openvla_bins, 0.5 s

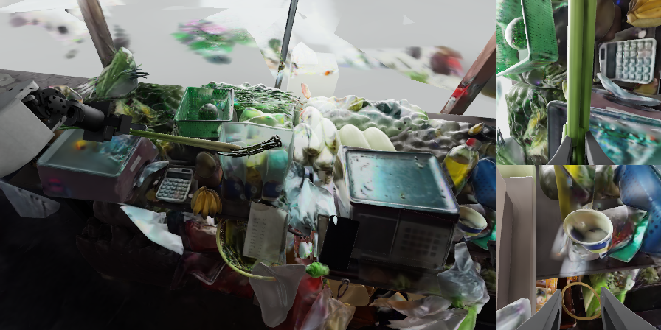R 618 199 600, 26 -17 95, 96 19 -23, 32. L -353 -98 698, 31 14 94, -16 98 -9, 10. Base. Head 10 47. Camera 685, 1 -69 -73

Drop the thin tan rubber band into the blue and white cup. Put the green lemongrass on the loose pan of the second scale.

163 104 169 124 129 139 70 39 92 164 126 126 130 10 128 128 128 128 128
